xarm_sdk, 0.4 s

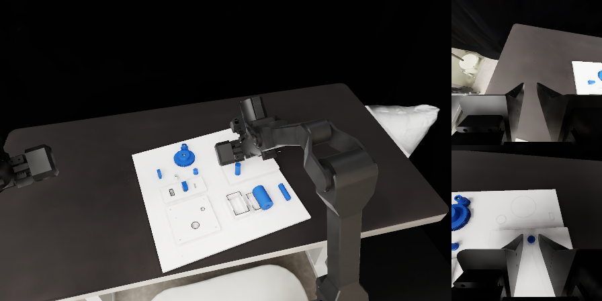R 488 -202 37, 60 6 -80, 9 -100 0, 26. L 370 318 201, 58 12 -81, 21 -98 1, 22. Camera -122 -4 708, 67 -16 -72, -23 -97 0
right.set_servo_cartesian([488.0, -202.0, 37.4, -179.9, -37.3, 5.2])
right.set_gripper_position(254)
left.set_servo_cartesian([370.3, 318.3, 201.0, 179.5, -36.1, 12.7])
left.set_gripper_position(215)

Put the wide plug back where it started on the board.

right.set_servo_cartesian([487.9, -202.0, 62.0, -179.9, -37.4, 5.2])
right.set_gripper_position(276)
left.set_servo_cartesian([370.4, 318.5, 200.9, 179.6, -36.1, 12.7])
left.set_gripper_position(217)
